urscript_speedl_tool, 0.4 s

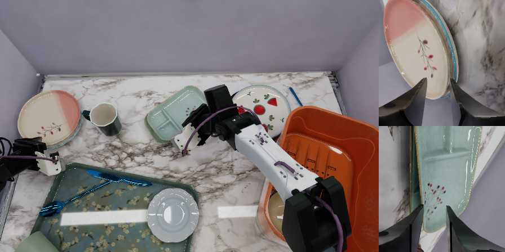R 15 695 378, -60 73 33, -51 -67 54, 31. L -468 720 300, 29 65 70, 1 73 -69, 32. Camera 772, 0 89 45, 100 0 0

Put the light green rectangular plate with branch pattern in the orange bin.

speedl(in_tool([0.002, -0.003, 0.002, 0.01, -0.01, -0.01]), a=5) # right
rq_move(165) # right
speedl(in_tool([0.000, 0.000, 0.000, 0.00, 0.00, 0.00]), a=5) # left
rq_move(165) # left
